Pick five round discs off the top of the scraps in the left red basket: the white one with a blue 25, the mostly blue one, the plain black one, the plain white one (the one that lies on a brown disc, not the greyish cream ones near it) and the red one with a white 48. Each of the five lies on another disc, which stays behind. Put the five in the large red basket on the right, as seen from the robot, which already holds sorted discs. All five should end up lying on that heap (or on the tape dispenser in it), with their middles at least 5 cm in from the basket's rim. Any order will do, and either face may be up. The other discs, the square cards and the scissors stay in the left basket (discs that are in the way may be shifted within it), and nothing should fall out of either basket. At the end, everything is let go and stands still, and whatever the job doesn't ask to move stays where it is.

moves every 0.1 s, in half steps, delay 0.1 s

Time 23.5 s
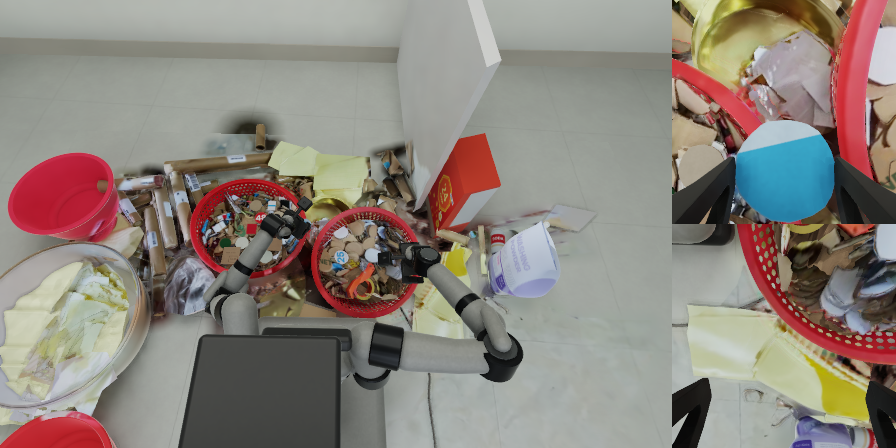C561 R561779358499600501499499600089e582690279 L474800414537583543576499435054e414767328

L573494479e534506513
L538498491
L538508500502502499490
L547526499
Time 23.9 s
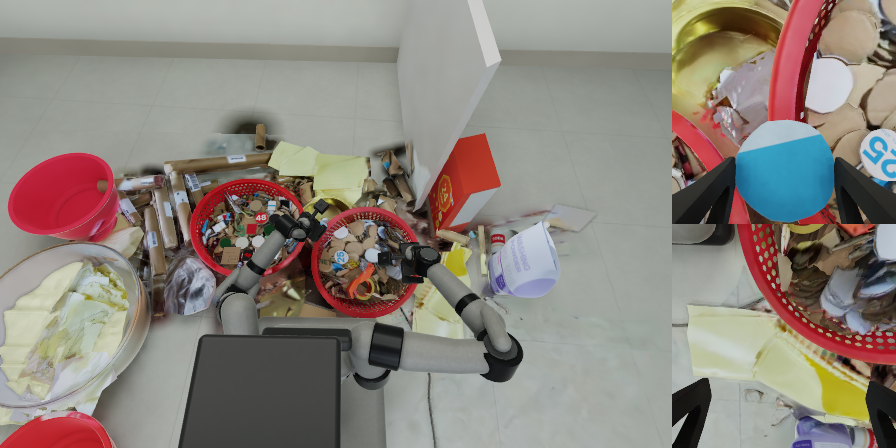C561 R561779358499600501499499600089e582690279 L487798410539582542574499433054e421769330

L569530497500504500490
L551516502
L543520504500502500490
L552522508
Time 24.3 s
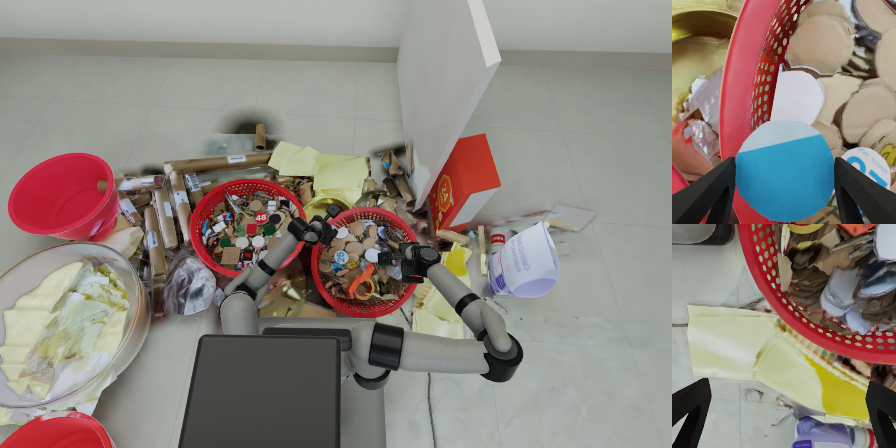C561 R561779358499600501499499600089e582690279 L498803409540582540572498431054e428770332

L567528502500504500490
L551514502
L543518504
L545526508503500501490
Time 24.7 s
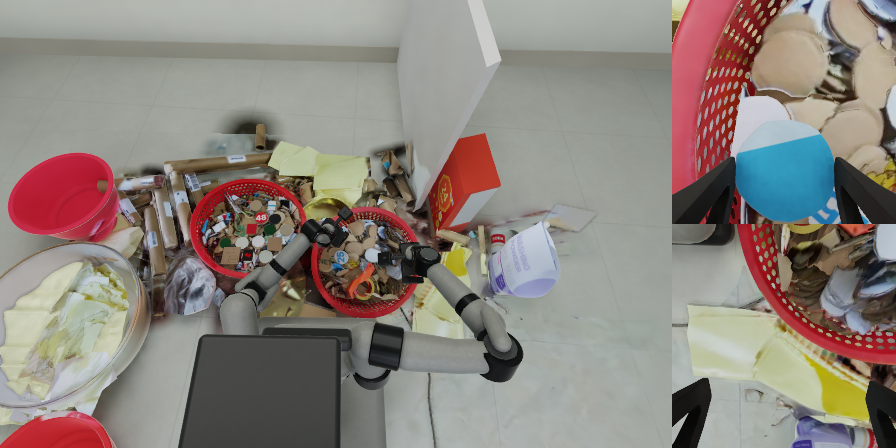C561 R561779358499600501499499600089e582690279 L508809409541583539571498429054e435770333

L547530499503502501490
L537522501502502499490
L519512506
L513516502
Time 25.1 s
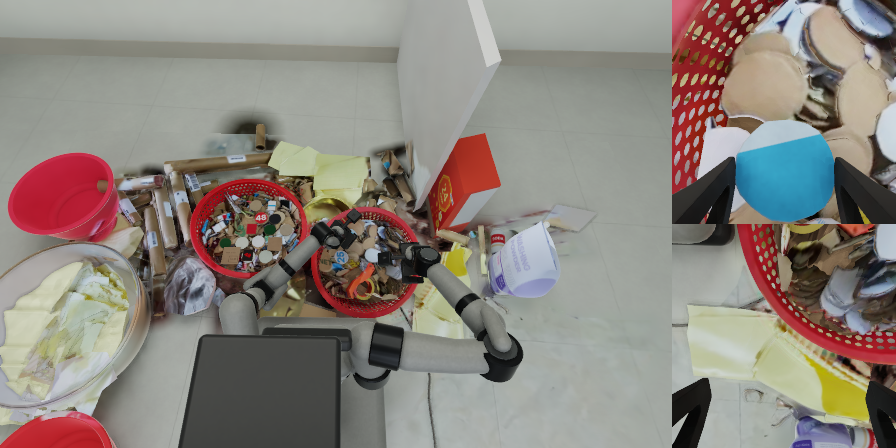C561 R561779358499600501499499600089e582690279 L516813410541582539570499429054e441770334

L512516501e518512490
L511518499e518514490
L512518493
L506516499
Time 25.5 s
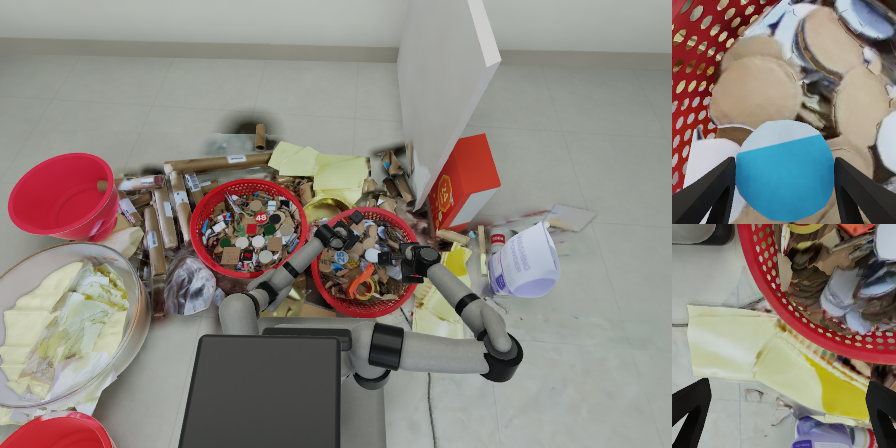C561 R561779358499600501499499600089e582690279 L519816410541582540570500428054e443771333

L506514499
L506512499
L508512498
L508514498
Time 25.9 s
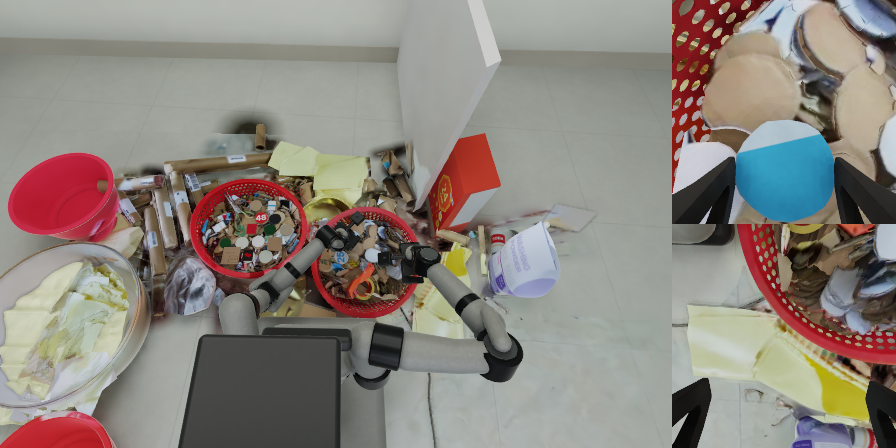C561 R561779358499600501499499600089e582690279 L519818410541582540570500429054e444772333

L505510497
L503506496499500498514
L502504499499500498508e508508493
L502504499500500500505e508508493
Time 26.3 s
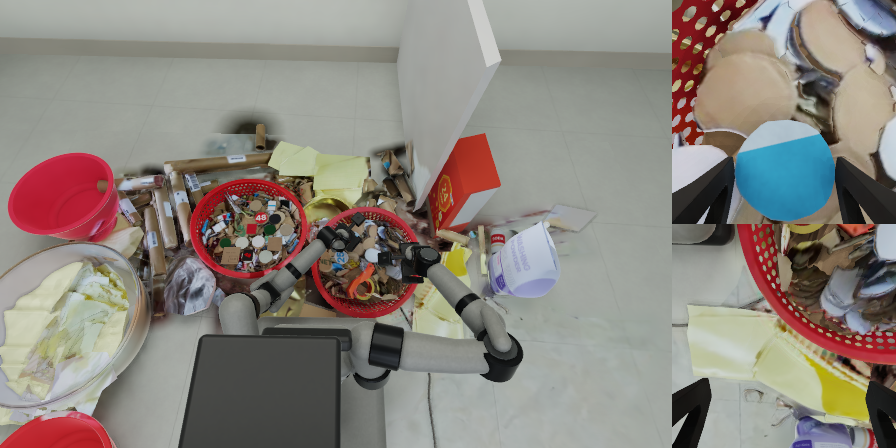C561 R561779358499600501499499600089e582690279 L520819410541582540570500429060e445772333

hold
hold
hold
hold
hold
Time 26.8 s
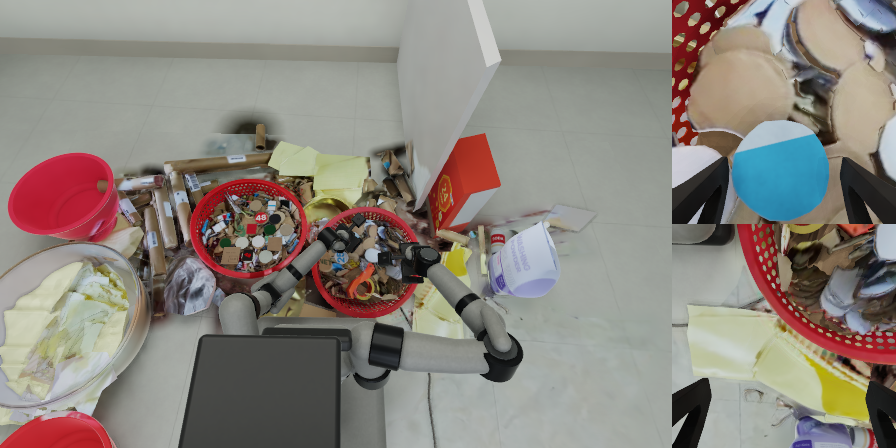C561 R561779358499600501499499600089e582690279 L520820409541582540570500429062e446773332

hold
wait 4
L489476501
L480452502
L448438505500494500500
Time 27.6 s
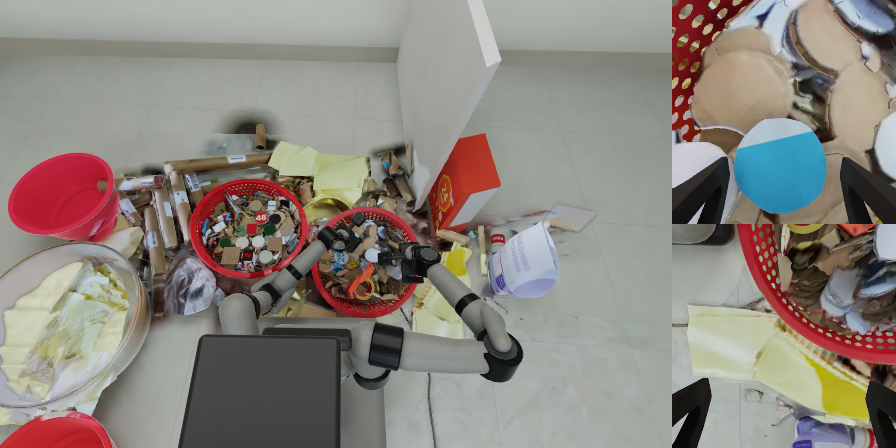C561 R561779358499600501499499600089e582690279 L520817409541582540570499429062e445773332

L417440506500490500500
L408466507501482502500
L416496500501476502500
L425510491498476501500
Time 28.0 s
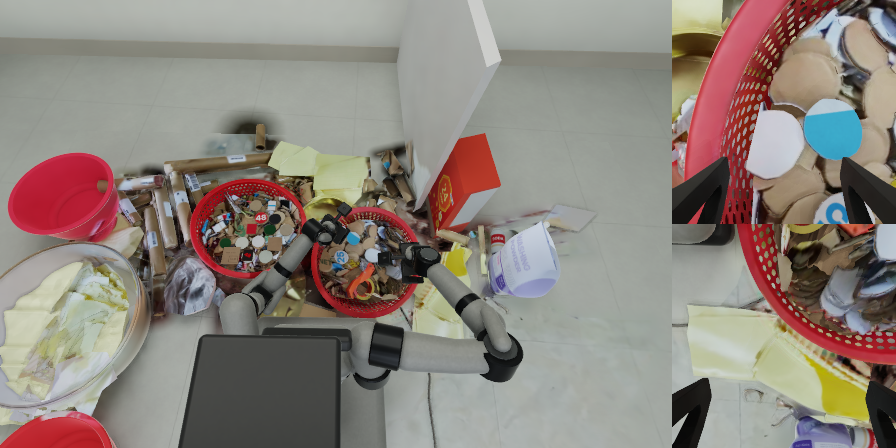C561 R561779358499600501499499600089e582690279 L505805412538581545577500436062e439775330

L449510489498486501500
L448506501501484502500
L438506506500480500500
L423510510500474500500
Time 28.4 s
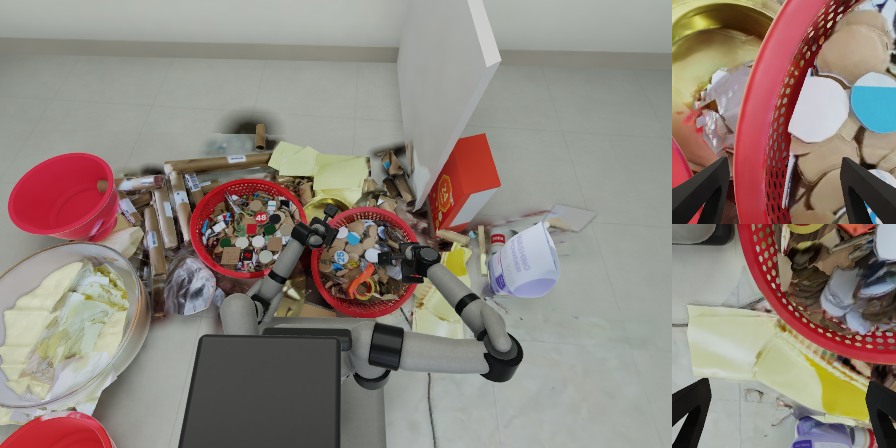C561 R561779358499600501499499600089e582690279 L494805411532581550585500447062e437780325

L450512504500484500500e509522475
L456516508500486500500e514518479
L450516516499480498500
L435516524502476499500
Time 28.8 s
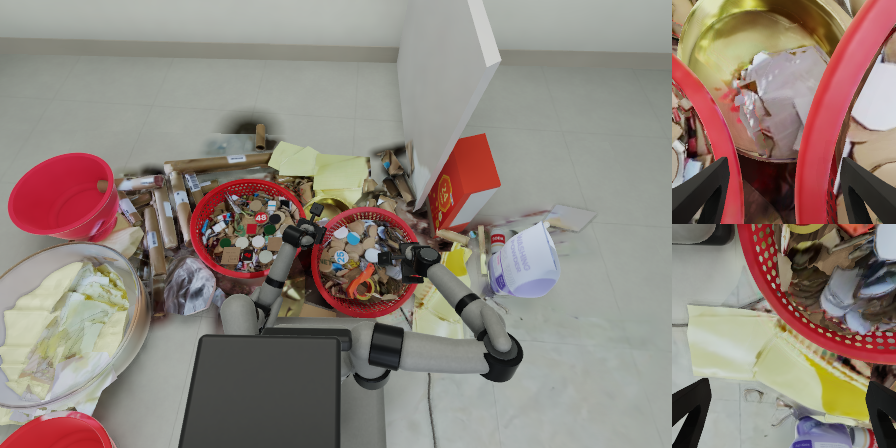C561 R561779358499600501499499600089e582690279 L481808414524581554591500459062e439784320

L460512515502484499500
L460516519502484499500
L451518531502480499500
L434524538503474501500
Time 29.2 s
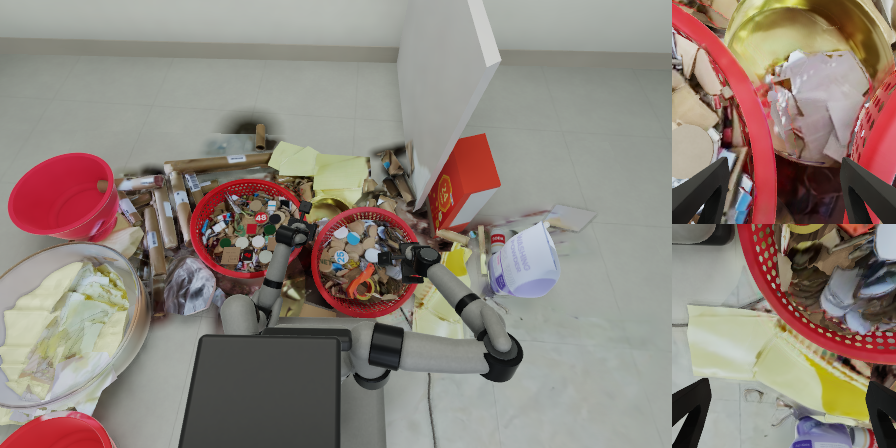C561 R561779358499600501499499600089e582690279 L471810418517580557596500472062e440785318

L460520522501484502500
L464516522502484499500e525502500
L450518529502480499500e532500505
L443526533501476497500
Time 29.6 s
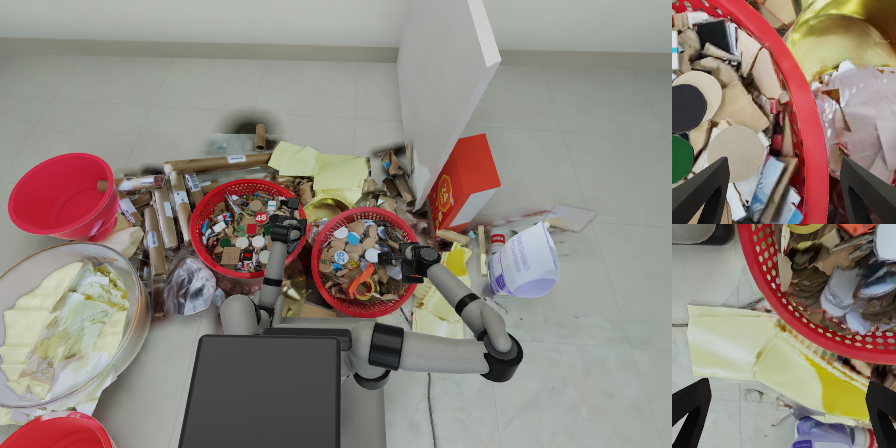C561 R561779358499600501499499600089e582690279 L459813424507579560599501487062e443785319

L470520521501486497500
L468516524502486499500
L453518535503480501500
L436526537503474501500
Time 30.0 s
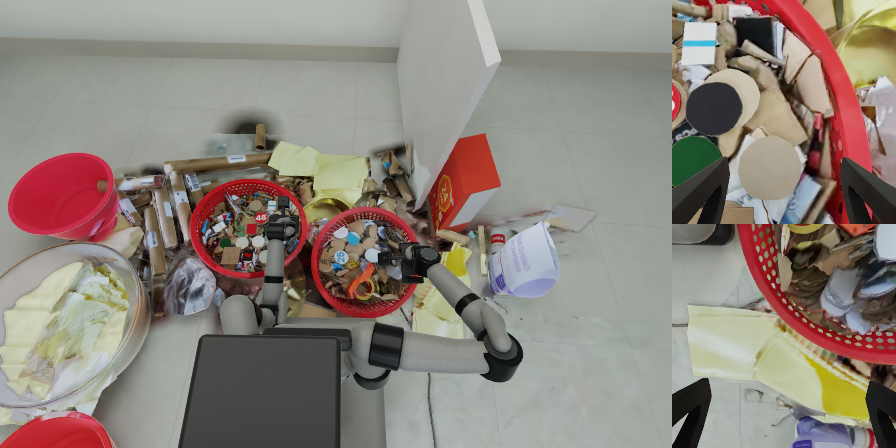C561 R561779358499600501499499600089e582690279 L450819428501579561600499500062e447785321

L465510528504484500500
L475516529503490501500e522484520
L474528532503492501500e522480524
L475532529501492497500
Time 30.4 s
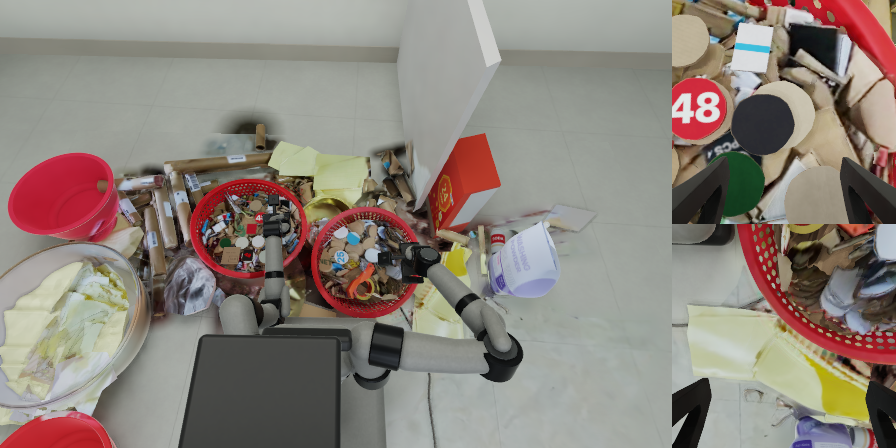C561 R561779358499600501499499600089e582690279 L440824434492579561599501513062e450782324

L484524525501494497500
L494506522
L498504517
L501512515
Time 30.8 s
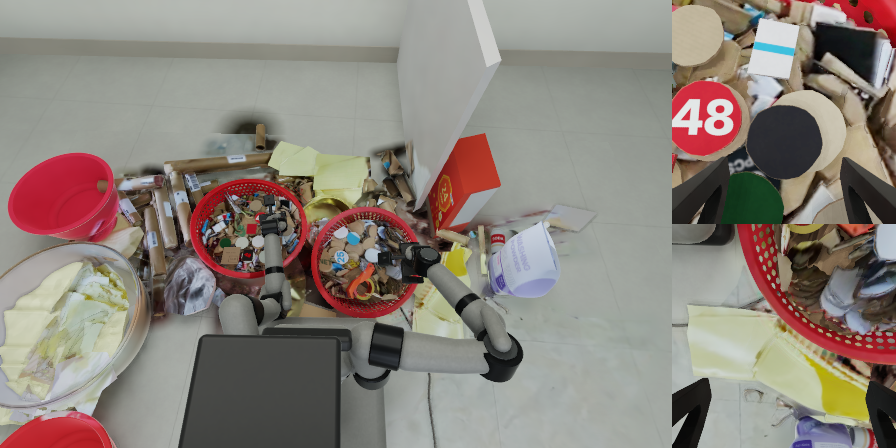C561 R561779358499600501499499600089e582690279 L436829437490579560599499517062e451779328

L499518512
L501514511e511492508
L502506512e514492509
L507504512
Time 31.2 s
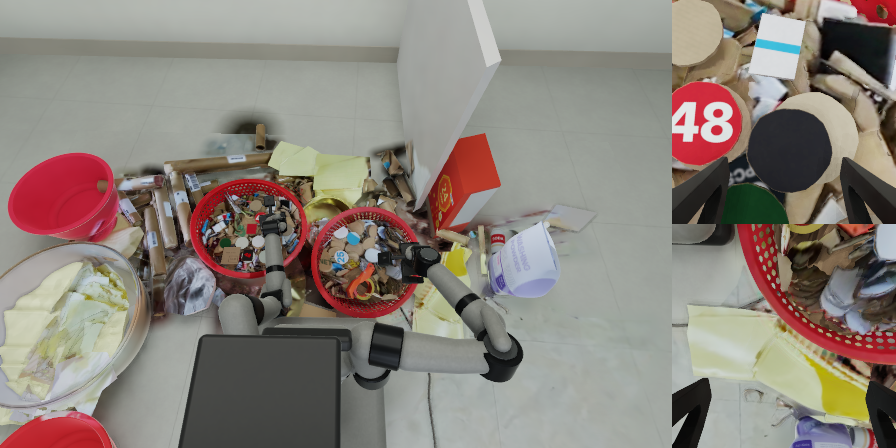C561 R561779358499600501499499600089e582690279 L435833438489579560598500517062e452778330

L507504512
L501506511
L501506511
L502502508
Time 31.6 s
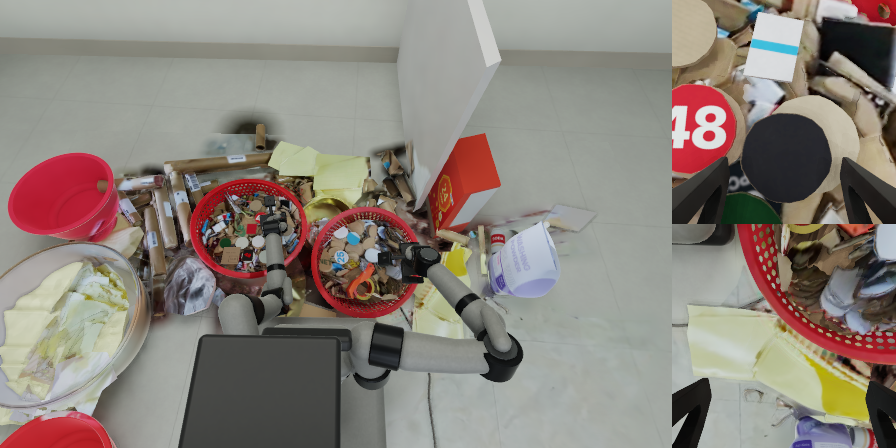C561 R561779358499600501499499600089e582690279 L436835439490579560599500517062e453777331

L501498506
L501496506
L502496508
L502496508
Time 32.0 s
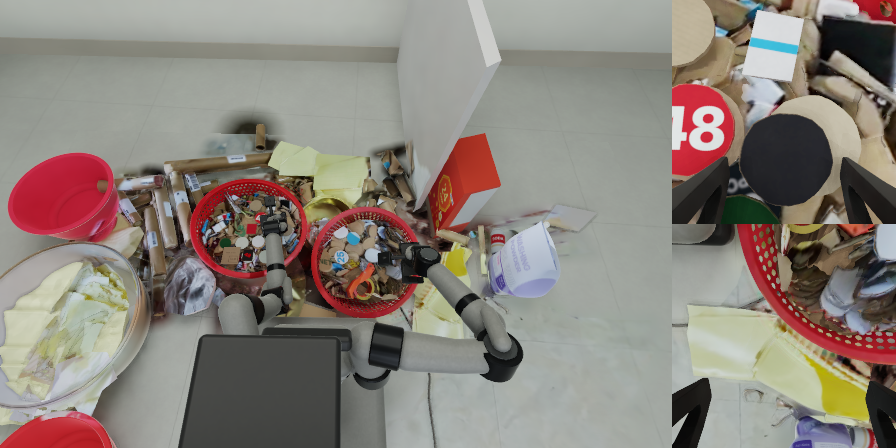C561 R561779358499600501499499600089e582690279 L436835439490579560599500517062e453776331

L502496504
hold
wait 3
L499504503
L499510503
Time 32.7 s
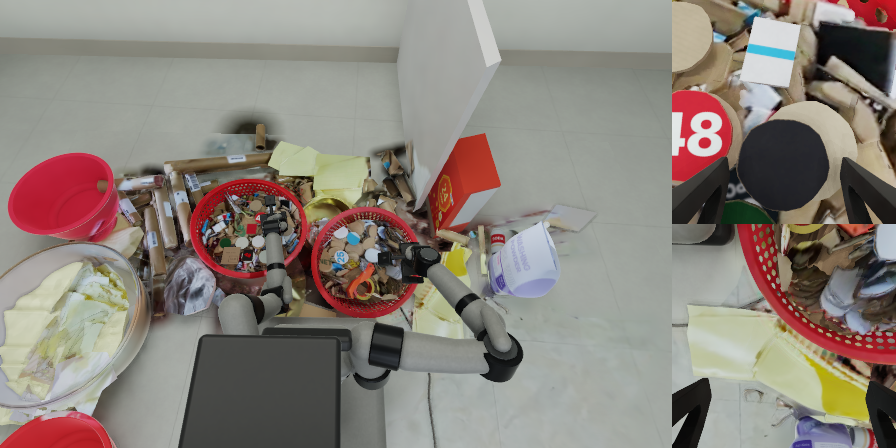C561 R561779358499600501499499600089e582690279 L436835440490579561599499517062e452776332

L499512503
L497508504
L497502504
hold
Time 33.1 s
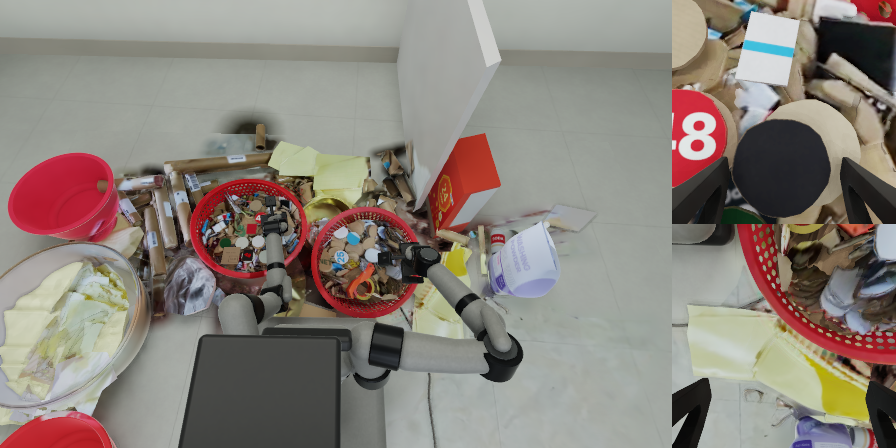C561 R561779358499600501499499600089e582690279 L436837440491579561599499516062e452775332

hold
hold
L500500500500500500477
L500500500500500500477
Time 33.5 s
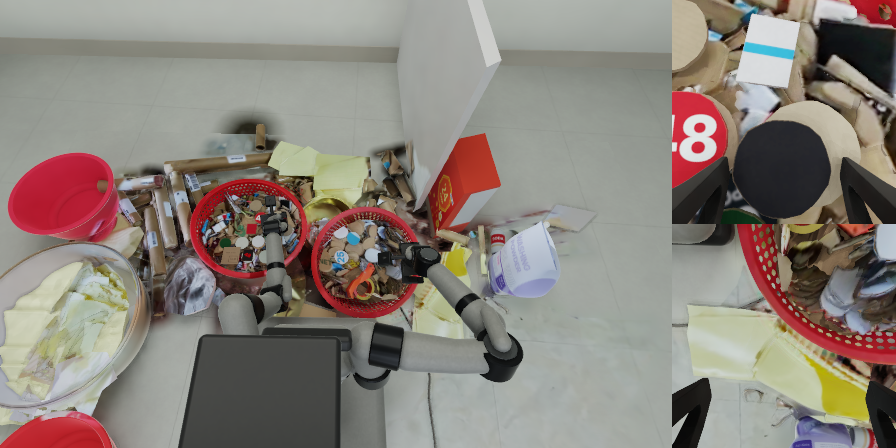C561 R561779358499600501499499600089e582690279 L436837441490579561599499516058e452775332

L500498500500500500486
L500498500501500502486
L500500500500500500486
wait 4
L504476498
L507452496
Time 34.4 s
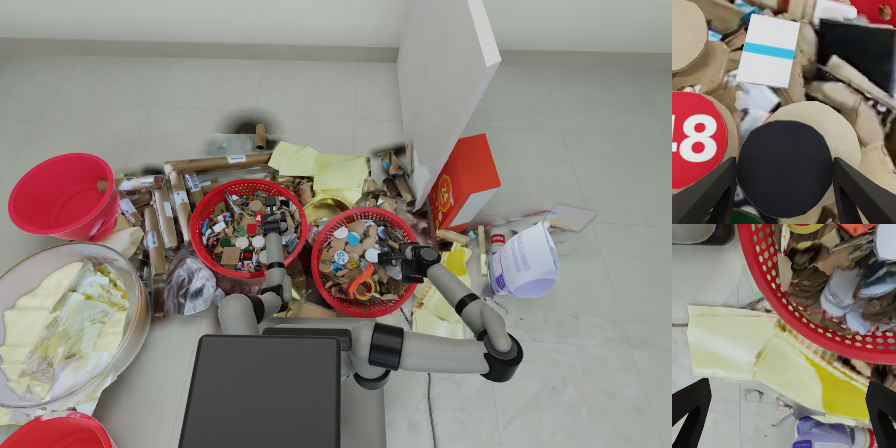C561 R561779358499600501499499600089e582690279 L436836440490579561599499516053e452775332

L528430485503508501490
L549428469500514500490
L569444451497522499490
L569454442496528500490
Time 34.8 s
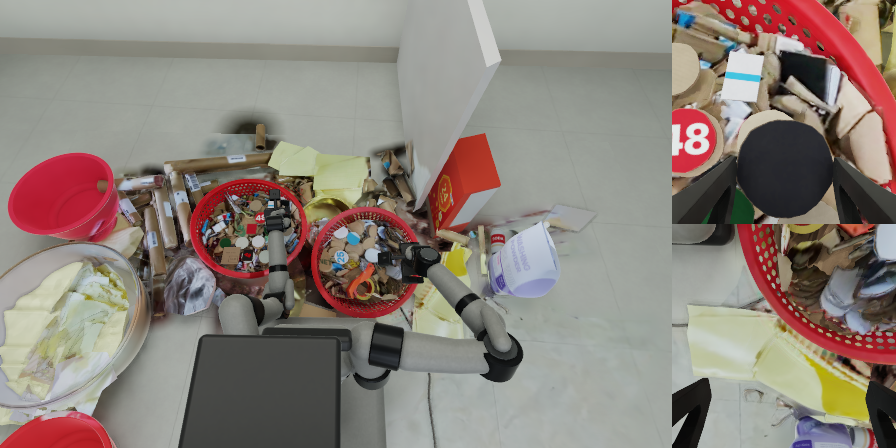C561 R561779358499600501499499600089e582690279 L444820438495577563600499509053e453779328

L571458439496532502490
L570454444498530501490
L574452444497530499490
L577450445497532499490
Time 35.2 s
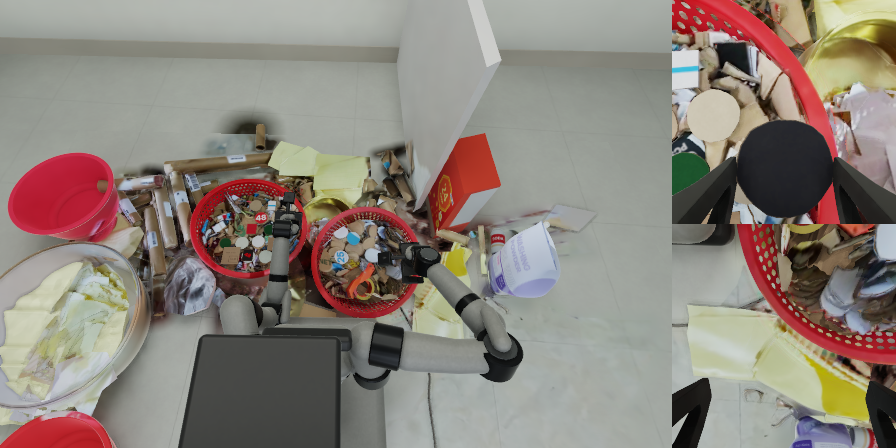C561 R561779358499600501499499600089e582690279 L460809427508578562599500487053e449784321

L578446446498532501490
L573446447498532501490
L569460456502528499490
L554484462502520504490
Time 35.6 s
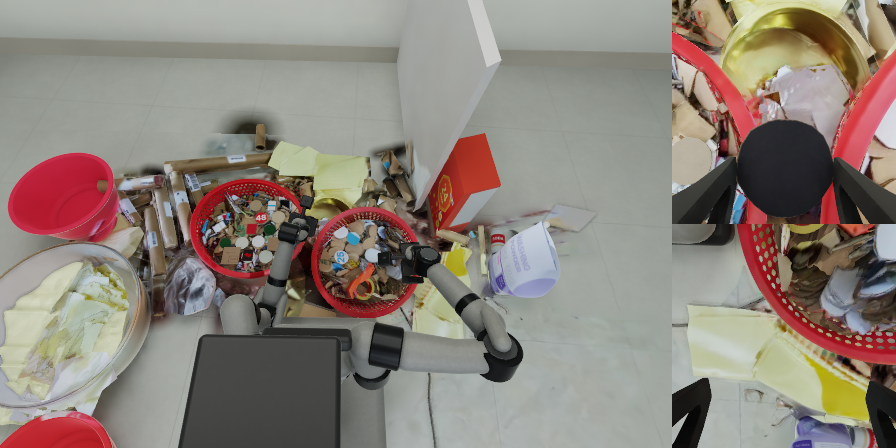C561 R561779358499600501499499600089e582690279 L477799416524578558593498464053e443784320

L548502463497514504490
L549516464499516503490
L551530468499516503490
L554536469498516501490
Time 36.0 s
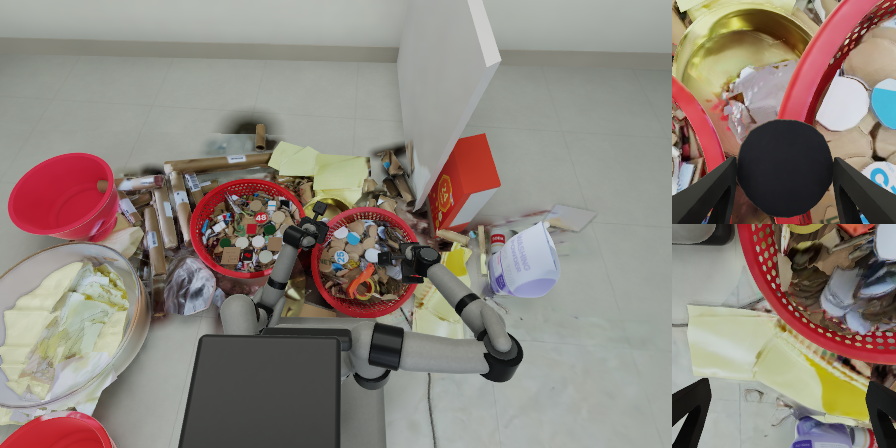C561 R561779358499600501499499600089e582690279 L489798409530578555588499453053e441784320

L532526478498510501490
L530530479498510501490
L544534476500514500490
L561542465498518501490
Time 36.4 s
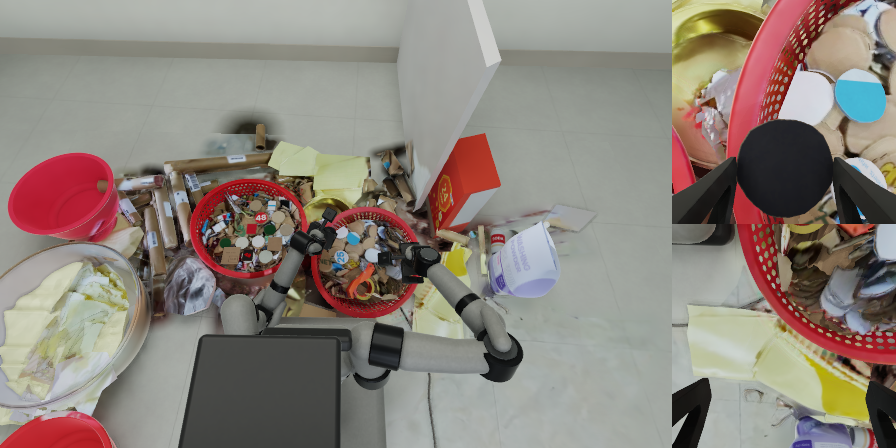C561 R561779358499600501499499600089e582690279 L497803405535577553584500445053e440785318

L532528478498510501490e508506489
L532526478498510501490
L547530473498512501490
L567536464497518499490
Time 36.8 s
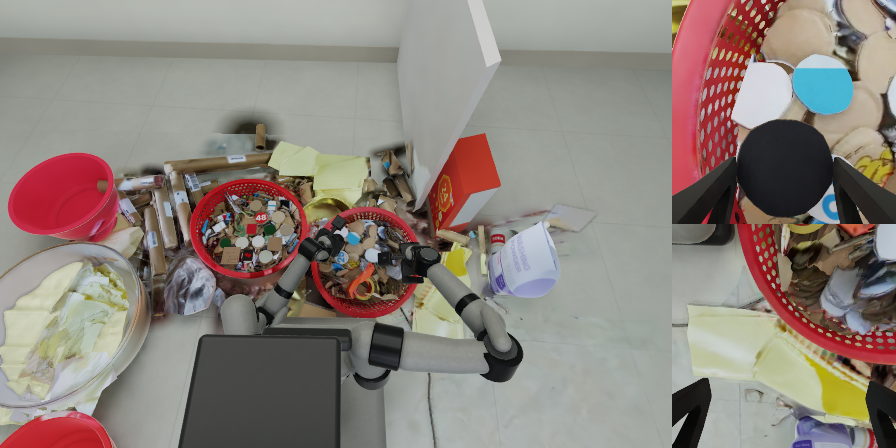C561 R561779358499600501499499600089e582690279 L505809400538578549578501438053e441786316

L537524480497510499490
L529524487500508500490
L535528485500508500490
L539534479497510499490
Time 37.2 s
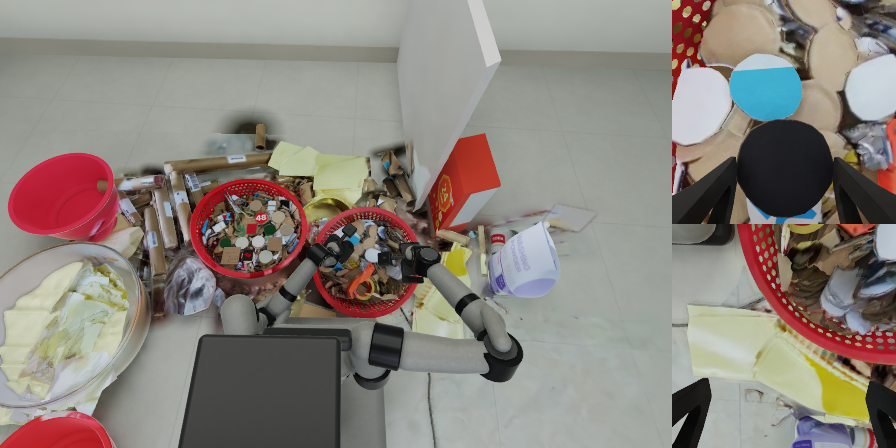C561 R561779358499600501499499600089e582690279 L514814396542578546573500432053e442786316

L531524486499508498490
L519514492
L514516492
L512516498
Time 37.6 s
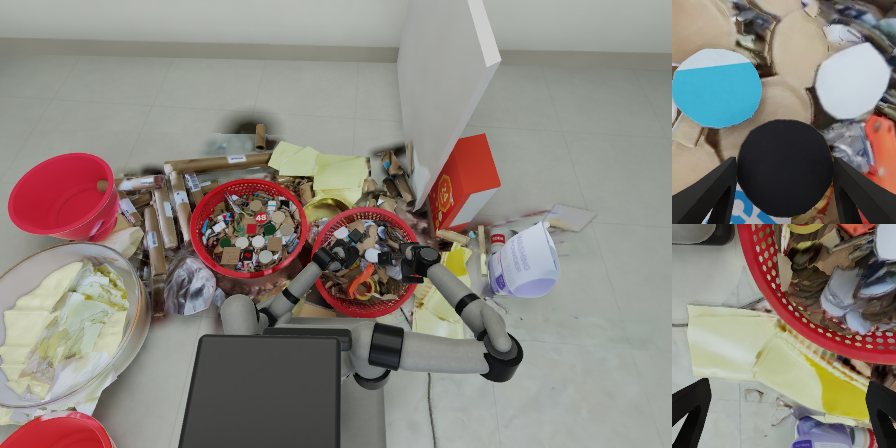C561 R561779358499600501499499600089e582690279 L519818393545578543570500429053e442786316

L512522493
L511518494
L510512497
L510510497
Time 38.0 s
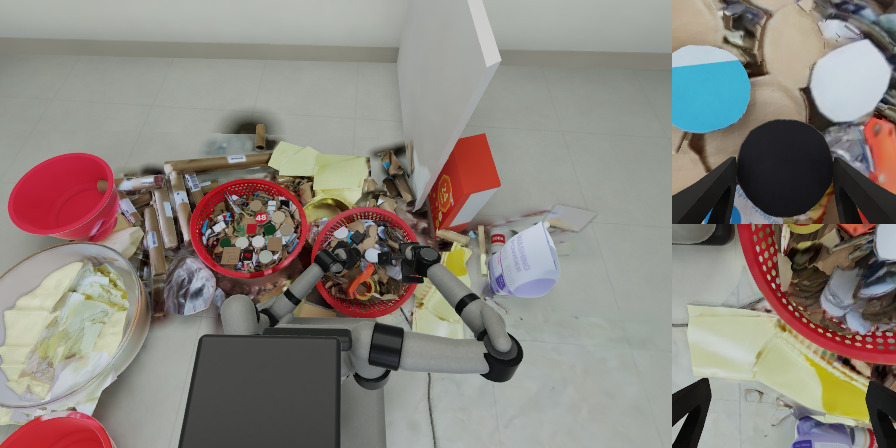C561 R561779358499600501499499600089e582690279 L520822393545578543570499428053e443786315

L509512495
L509514495
L507514496
L503512494498500501514
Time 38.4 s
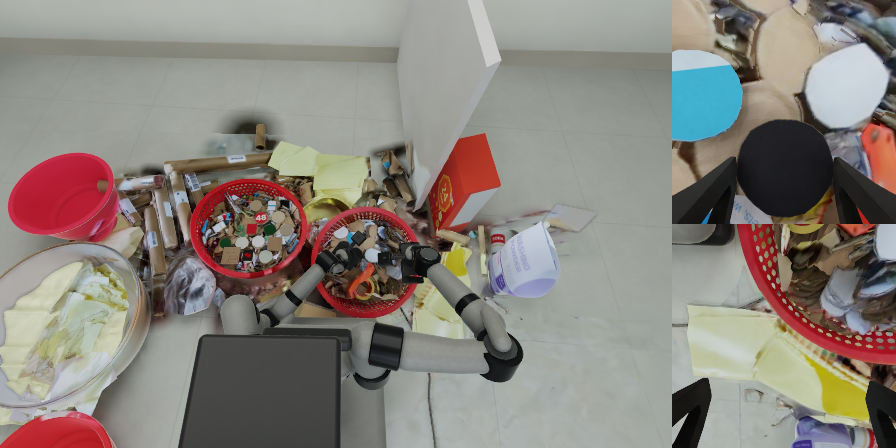C561 R561779358499600501499499600089e582690279 L522822393546578544570499428053e444786315

L501512493498500501509
L501512493498500501506
L500506496
L500504496
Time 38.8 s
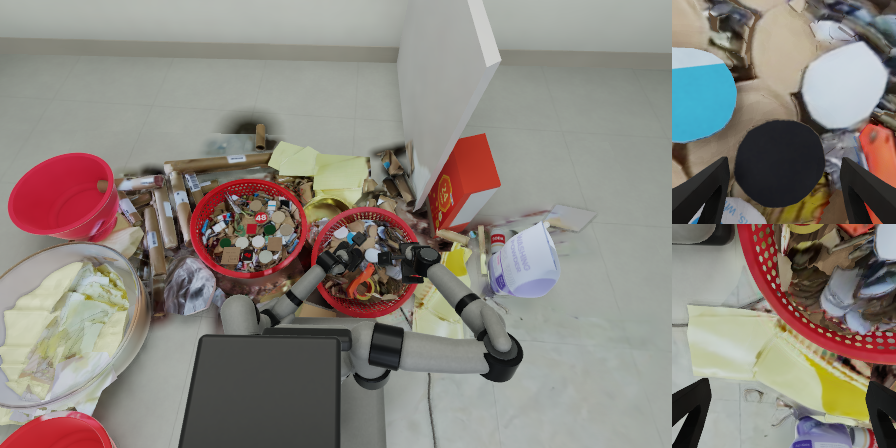C561 R561779358499600501499499600089e582690279 L523823393546578543570499428062e444786315

hold
hold
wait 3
L489476501
L480452504
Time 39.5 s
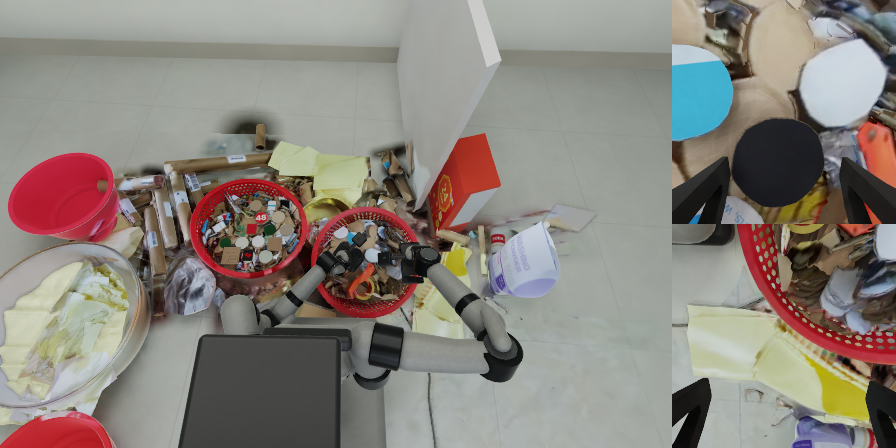C561 R561779358499600501499499600089e582690279 L522824392545578543570499428062e444786315

L457446509
L441454516500498500500
L431466515
L434478508498498501500
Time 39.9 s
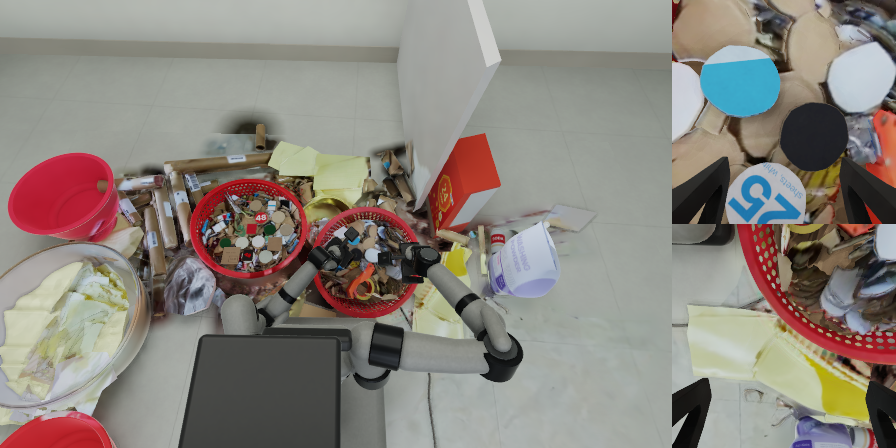C561 R561779358499600501499499600089e582690279 L513815394544578544571499429062e439786315

L431484512498496501500
L426494510
L449494507498498501500
L447494508
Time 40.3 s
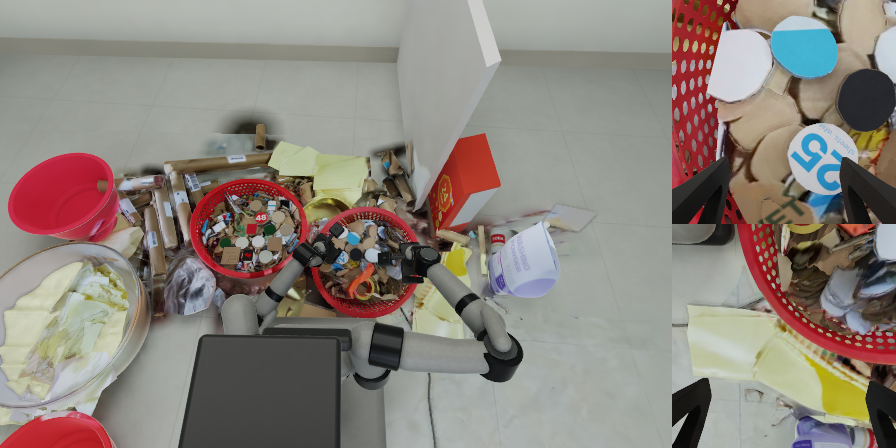C561 R561779358499600501499499600089e582690279 L500813396542579545573500432062e430785315

L442496506497498499500e450484500
L423498514498494501500e440480498
L444496514
L449494511501498502500
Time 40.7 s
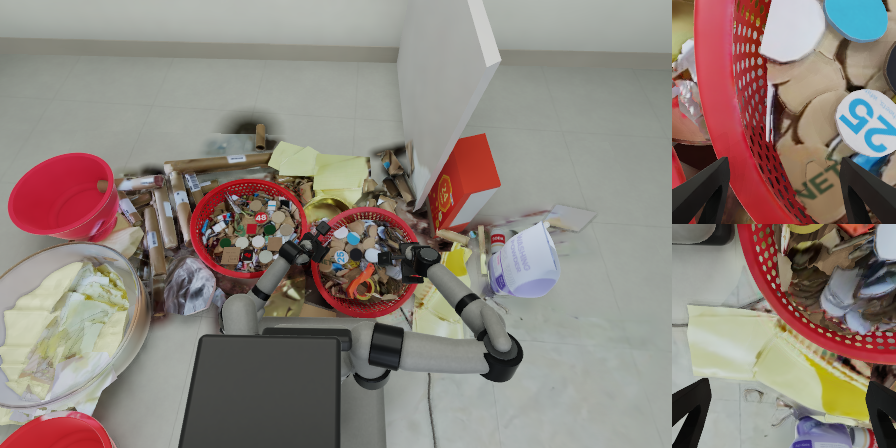C561 R561779358499600501499499600089e582690279 L487813398540580544575499434062e422782314

L442498511500498500500
L425498518500496500500
L450500509
L455502506499498498500
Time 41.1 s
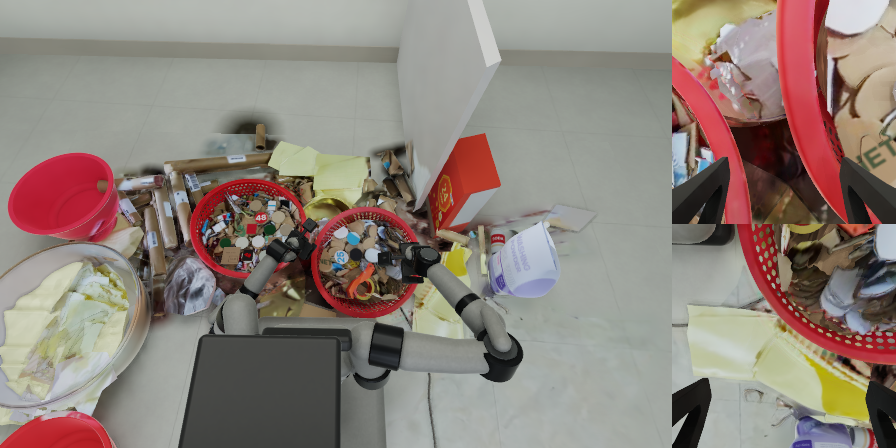C561 R561779358499600501499499600089e582690279 L475813401537581546577501436062e414780312

L447506506
L427510512500496500500e447470490
L450508504e459474495
L447510506496496502500
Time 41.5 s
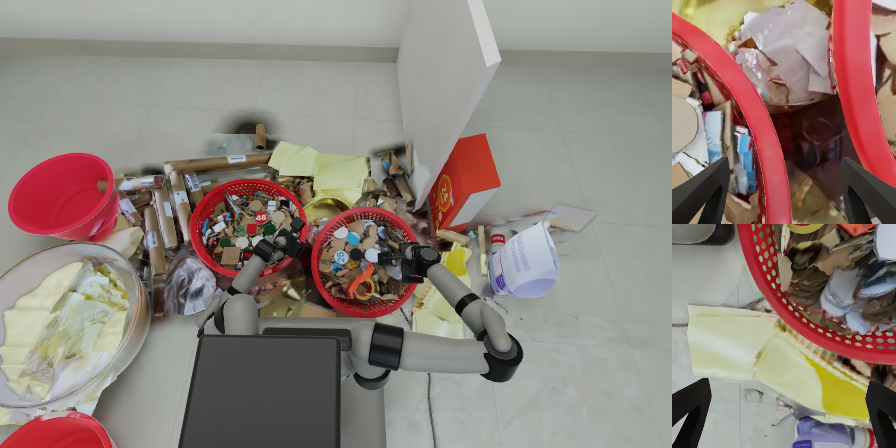C561 R561779358499600501499499600089e582690279 L465815402538580546578499437062e407776310

L436506516
L423512514498496501500
L449510507
L453510505497496499500
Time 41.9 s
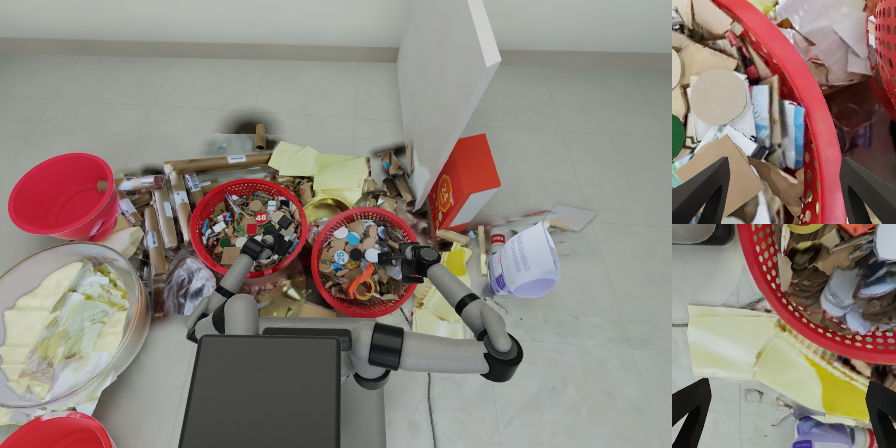C561 R561779358499600501499499600089e582690279 L452816405535581547580501440062e401772308

L445512507
L423514512498496501500
L447510506
L454510504497496499500
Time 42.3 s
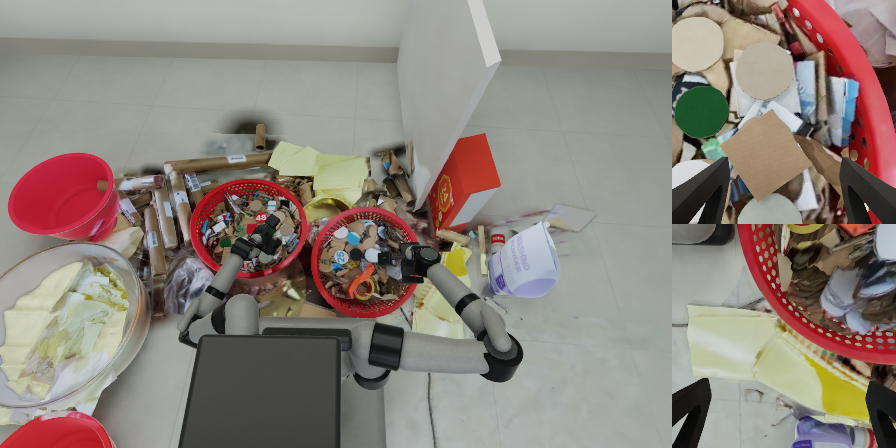C561 R561779358499600501499499600089e582690279 L440818407533581548581501442062e397769306

L445512507
L424516511497494499500
L447510506
L462520509
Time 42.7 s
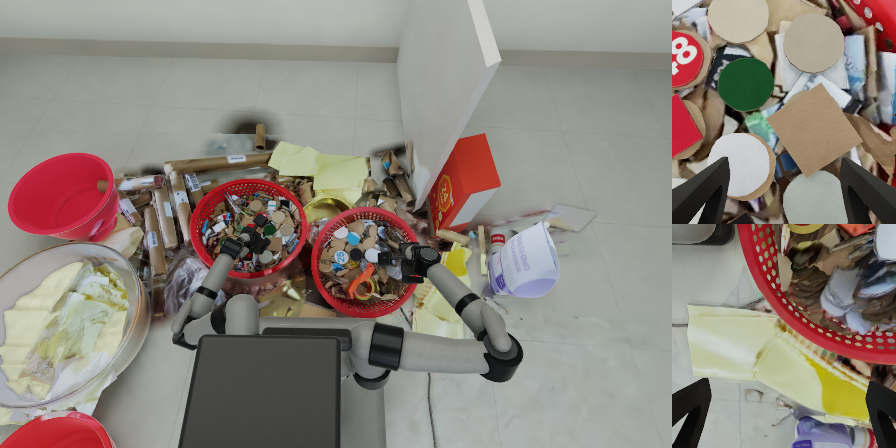C561 R561779358499600501499499600089e582690279 L428821409531582548583501444062e394767305

L466530514
L457534514497498499500
L473522513
L487504514
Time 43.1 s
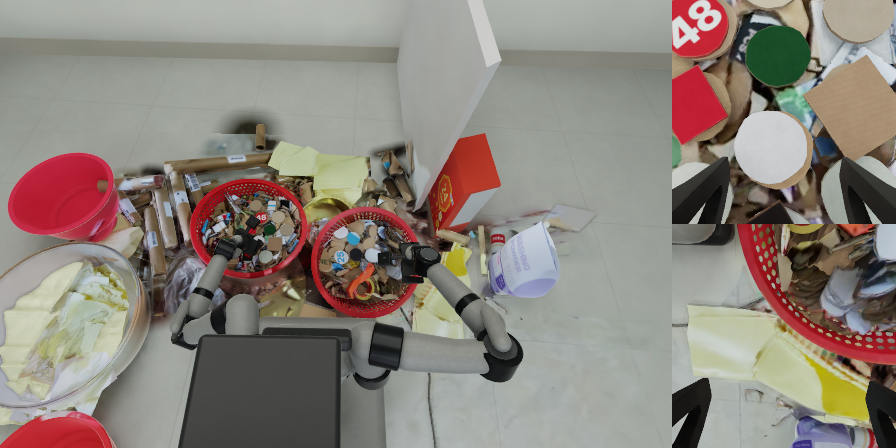C561 R561779358499600501499499600089e582690279 L420828410531582547584499445062e393766306

L504508512
L513514511
L509516509
L507510510
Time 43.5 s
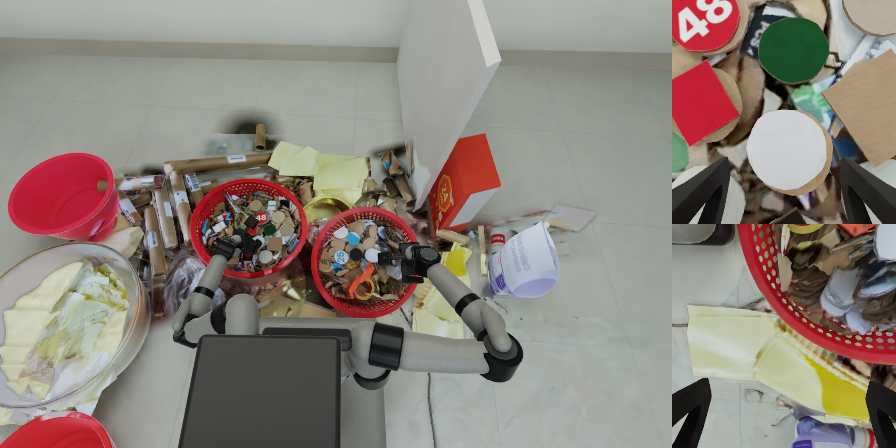C561 R561779358499600501499499600089e582690279 L419831411531583547584500445062e394767307

L507504510
L509504509
L508506507
L507506508
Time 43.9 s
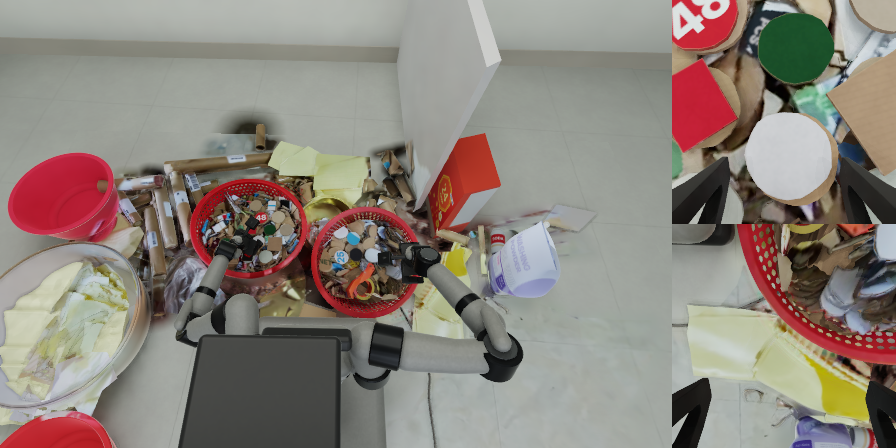C561 R561779358499600501499499600089e582690279 L419834412531582547584500445062e396768308

L507504510
L507500508
L508494507
L507494505
